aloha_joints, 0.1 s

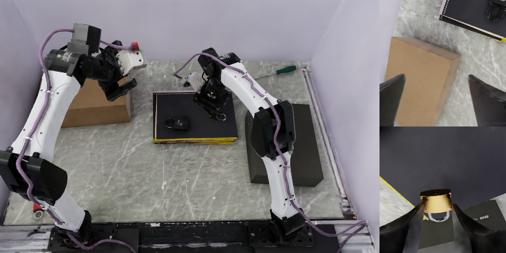R joints 25 130 121 -73 -5 -34, 407 -120 106, 9 15 -98, 86 -51 1, 38. L joints -13 95 105 -60 20 55, 399 183 295, 52 -47 -71, -85 -36 -38, 83. Camera -186 5 971, 52 -3 -85, -2 -100 2
[-0.222, 1.657, 1.835, -1.053, 0.344, 0.961, 0.96, 0.436, 2.270, 2.107, -1.269, -0.089, -0.593, 0.43]

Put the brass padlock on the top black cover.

[-0.222, 1.657, 1.835, -1.053, 0.344, 0.961, 0.97, 0.424, 2.304, 2.077, -1.222, -0.088, -0.592, 0.00]
